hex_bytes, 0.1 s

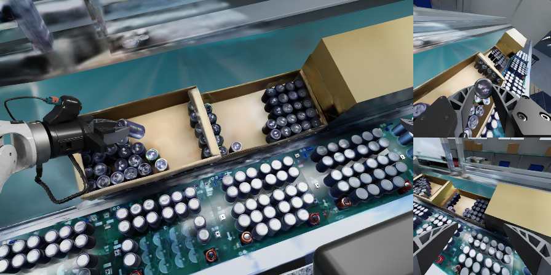R 462 492 316, -55 56 62, 75 1 66, 89. L -190 515 290, 61 60 51, 77 -30 -56, 35. Camera 834, 0 89 46, 100 0 0

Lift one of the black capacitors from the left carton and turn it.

80080080080080080001A7FE88A7CB7678837A4FFF
